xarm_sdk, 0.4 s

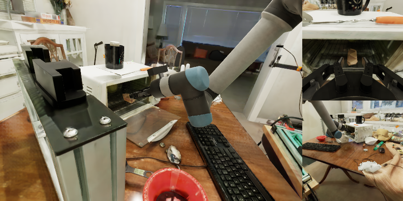R 723 18 117, 83 -25 -50, -29 -96 0, 52. Camera 481 553 378, 28 -85 -44, -93 -36 11
arm.set_servo_cartesian([723.1, 17.9, 116.5, -179.7, -60.1, -17.4])
arm.set_gripper_position(521)

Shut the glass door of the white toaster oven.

arm.set_servo_cartesian([644.4, 7.4, 98.5, -180.6, -57.8, -16.6])
arm.set_gripper_position(522)
